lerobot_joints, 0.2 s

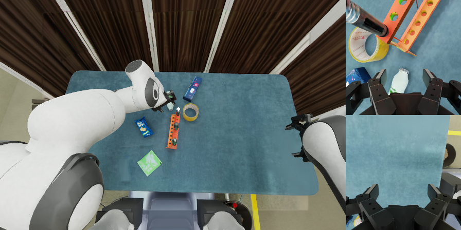R joints -9 -28 -17 -144 -9 117 23, 352 -435 300, 0 0 -100, -100 -3 0, 85. L joints -9 29 -9 -114 -26 140 114, 570 18 82, -8 -34 -94, -44 85 -27, 62. Camera 242 -18 848, 34 1 -94, 2 -100 0
{"right_j1.pos": -8.9, "right_j2.pos": -27.9, "right_j3.pos": -17.4, "right_j4.pos": -144.5, "right_j5.pos": -9.3, "right_j6.pos": 117.2, "right_j7.pos": 23.4, "right_grip.pos": 100, "left_j1.pos": -8.6, "left_j2.pos": 28.5, "left_j3.pos": -8.8, "left_j4.pos": -113.6, "left_j5.pos": -26.1, "left_j6.pos": 140.2, "left_j7.pos": 113.5, "left_grip.pos": 74}

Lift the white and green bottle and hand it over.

{"right_j1.pos": -8.9, "right_j2.pos": -27.9, "right_j3.pos": -17.4, "right_j4.pos": -144.5, "right_j5.pos": -9.3, "right_j6.pos": 117.2, "right_j7.pos": 23.4, "right_grip.pos": 100, "left_j1.pos": -14.7, "left_j2.pos": 35.1, "left_j3.pos": -3.8, "left_j4.pos": -103.1, "left_j5.pos": -13.7, "left_j6.pos": 139.2, "left_j7.pos": 109.0, "left_grip.pos": 74}
